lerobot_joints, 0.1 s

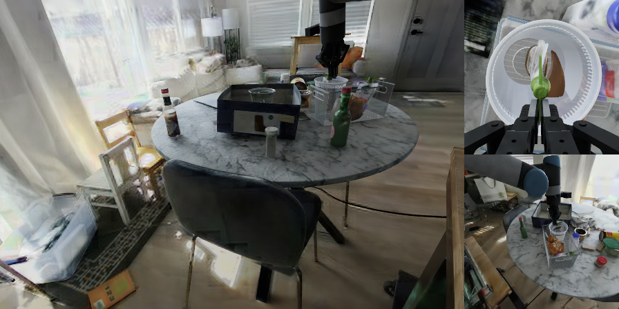R joints -216 -71 96 -117 -102 -8, 538 -286 178, -10 -19 -98, -46 -86 21, 3. Camera 277 586 334, 58 -66 -49, -77 -63 -7
{"j1.pos": -215.8, "j2.pos": -70.6, "j3.pos": 95.8, "j4.pos": -116.9, "j5.pos": -102.1, "j6.pos": -8.0, "grip.pos": 3}

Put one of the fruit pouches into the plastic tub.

{"j1.pos": -215.8, "j2.pos": -70.4, "j3.pos": 96.0, "j4.pos": -117.3, "j5.pos": -102.1, "j6.pos": -8.0, "grip.pos": 0}
